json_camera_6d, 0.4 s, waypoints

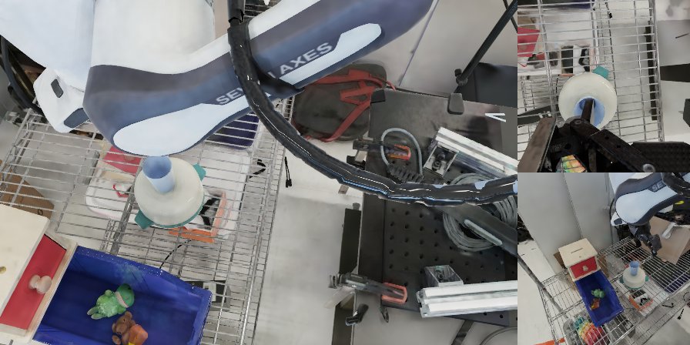R -119 -70 637, 20 24 95, 96 16 -24, 88. Camera 772, 0 -45 -89
{"arm": {"position": [-0.119, -0.070, 0.637], "rotation": [0.214, -0.957, 0.198, 0.957, 0.165, -0.239], "gripper": 0.088}}

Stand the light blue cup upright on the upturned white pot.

{"arm": {"position": [-0.105, -0.073, 0.634], "rotation": [0.204, -0.956, 0.213, 0.962, 0.156, -0.223], "gripper": 0.088}}
